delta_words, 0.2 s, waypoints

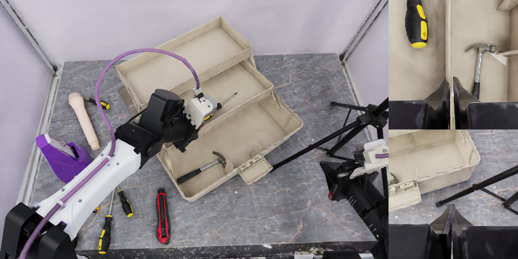R 294 596 211, -25 31 92, 96 0 27, 0. L -6 681 329, 63 65 43, 56 0 -83, 3. Camera 842, -1 89 45, 100 1 0

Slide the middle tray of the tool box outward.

R tipaway 0 L right 2 down 1 tipaway 0 open 12
